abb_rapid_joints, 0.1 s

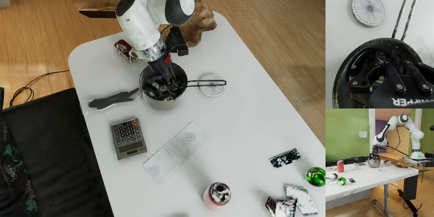R joints -2 38 16 -110 45 159 45, 650 185 82, 20 46 -87, 95 14 29, 24. Camera 1125 140 823, -46 0 -89, -2 100 1
MoveAbsJ [-1.8,37.9,15.5,-110.0,45.4,158.9,44.9], vmax, fine, tool0;
g_MoveTo 23.7;

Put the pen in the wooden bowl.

MoveAbsJ [-2.4,39.0,16.4,-109.3,45.5,159.5,42.7], vmax, fine, tool0;
g_MoveTo 23.4;
